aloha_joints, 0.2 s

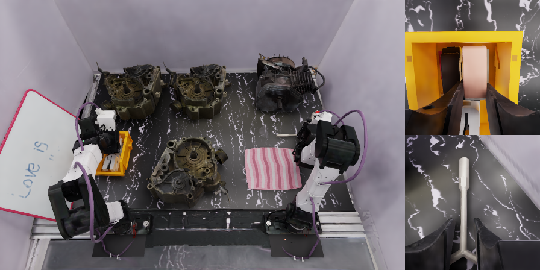R joints -15 112 28 65 12 5, 400 -451 18, 84 -45 -30, -47 -88 -1, 25. L joints 18 73 39 -19 12 16, 292 374 69, 63 -1 -78, -2 -100 0, 25. Camera -183 18 949, 51 0 -86, 0 -100 0
[0.322, 1.268, 0.686, -0.337, 0.203, 0.284, 0.29, -0.265, 1.953, 0.483, 1.138, 0.205, 0.095, 0.29]

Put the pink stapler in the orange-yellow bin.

[0.321, 1.280, 0.659, -0.319, 0.204, 0.290, 0.12, -0.266, 1.957, 0.483, 1.134, 0.202, 0.098, 0.28]
